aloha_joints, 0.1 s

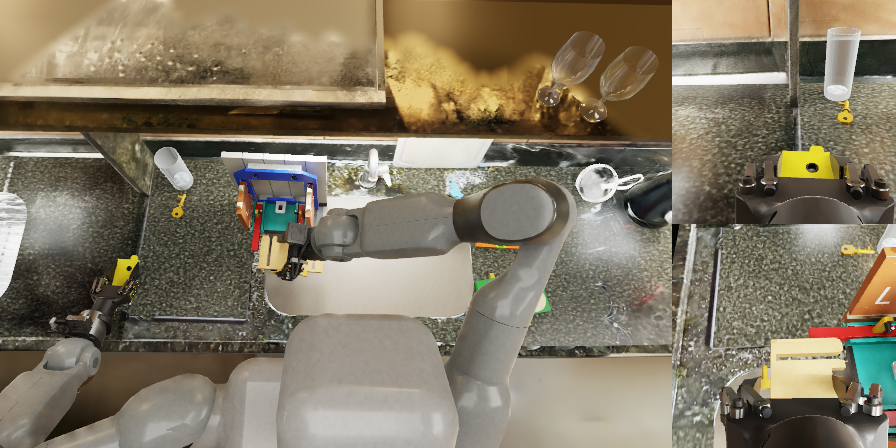R joints 62 75 -103 116 107 -21 -2, 344 123 120, 6 48 -88, 100 -6 4, 79. L joints 0 26 84 -112 -77 -22 0, 334 517 73, 88 -3 -48, -3 -100 1, 55. Camera 50 -5 1217, 33 -1 -94, 1 -100 1
[0.002, 0.446, 1.462, -1.961, -1.341, -0.390, 0.004, 0.61, 1.075, 1.303, -1.796, 2.024, 1.860, -0.368, -0.034, 0.89]

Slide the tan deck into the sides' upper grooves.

[0.002, 0.446, 1.462, -1.961, -1.341, -0.390, 0.004, 0.47, 1.040, 1.316, -1.777, 1.992, 1.851, -0.368, -0.043, 0.74]
